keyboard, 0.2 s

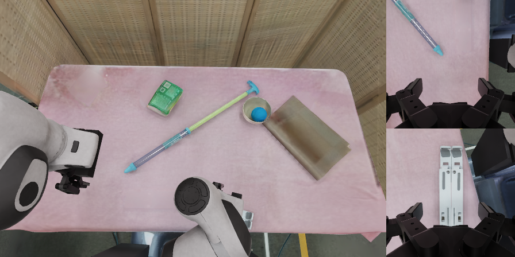R 74 736 5, 24 97 -6, -27 0 -96, 85. L -268 561 109, 0 100 -1, -7 -1 -100, 85. Camera 856, 0 94 35, 100 0 0

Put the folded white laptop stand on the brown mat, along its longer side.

R> f17 s1
